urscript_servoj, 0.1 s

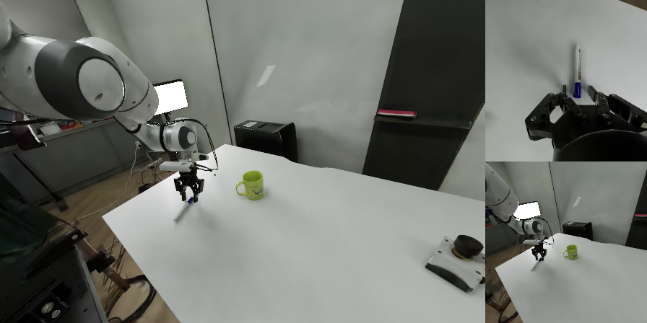R joints 27 87 12 -51 -9 115 14, 505 356 14, -36 -15 -92, -37 93 0, 57. Camera 238 -251 508, 63 60 -49, 62 -77 -14
servoj([0.4717, 1.5186, 0.2033, -0.8951, -0.1647, 2.0143, 0.2428])
rq_move(90)

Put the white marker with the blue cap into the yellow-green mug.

rq_move(207)
